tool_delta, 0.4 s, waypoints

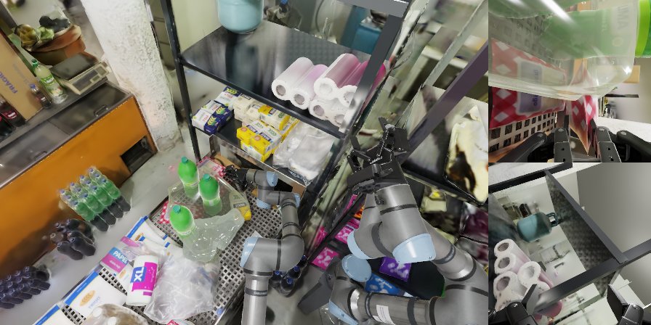R 314 475 461, -12 -19 97, 43 -89 -13, 88. L -118 1224 831, -87 33 37, -31 -94 13, 27. Camera 1341, 0 81 59, 100 0 0

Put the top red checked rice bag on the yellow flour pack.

R500500500500500500499 L504496494501497502473
